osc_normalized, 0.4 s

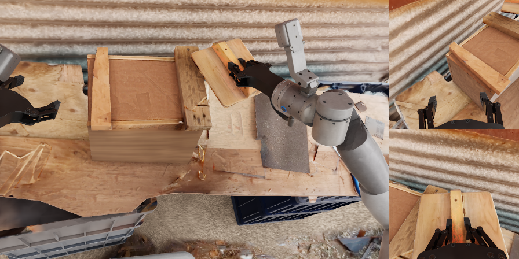R 556 -107 286, 76 36 -54, 42 -91 0, 19. L 464 295 282, 67 -52 -53, -60 -80 1, 72. Camera 144 201 871, 38 -29 -88, -10 -96 27

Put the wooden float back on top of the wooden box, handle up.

[0.014, 0.273, -0.021, 0.002, -0.009, 0.047, 1.00, 0.000, 0.000, 0.000, 0.000, 0.000, 0.000, -1.00]
